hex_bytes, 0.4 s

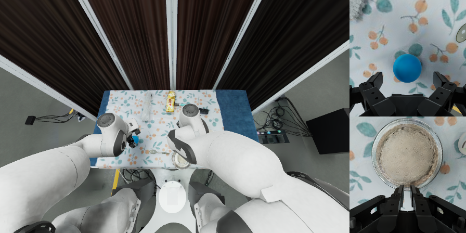R 69 803 226, 0 100 -1, 78 -1 -62, 13. L -269 796 180, 0 100 0, 51 0 -86, 85. Camera 881, 0 92 38, 100 0 0

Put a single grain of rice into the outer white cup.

82F7EC83A80B80A816D9D800800800800800800017
